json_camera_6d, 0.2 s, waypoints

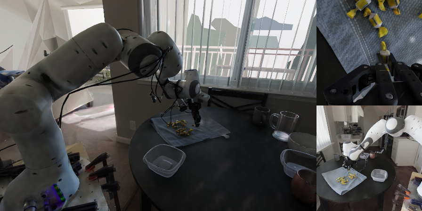R 239 115 1039, 19 89 41, -7 -41 91, 14. Camera 570, 1 -92 -39
{"arm": {"position": [0.239, 0.115, 1.039], "rotation": [-0.979, 0.205, 0.019, -0.068, -0.409, 0.910], "gripper": 0.014}}

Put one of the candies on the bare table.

{"arm": {"position": [0.230, 0.124, 0.945], "rotation": [-0.952, 0.265, -0.151, -0.248, -0.382, 0.891], "gripper": 0.000}}
